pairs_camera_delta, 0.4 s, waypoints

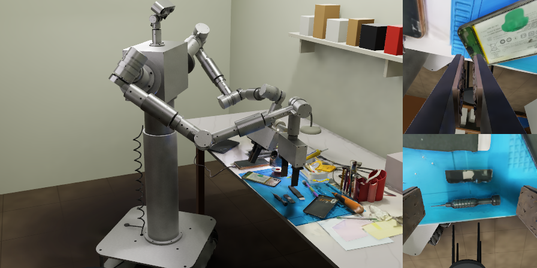R 337 170 1715, -1 94 34, 27 33 -90, 77. L 220 110 1933, -38 90 21, 53 39 -75, 6. Base. Camera 839, 0 -94 -34

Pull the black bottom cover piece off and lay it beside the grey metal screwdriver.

done
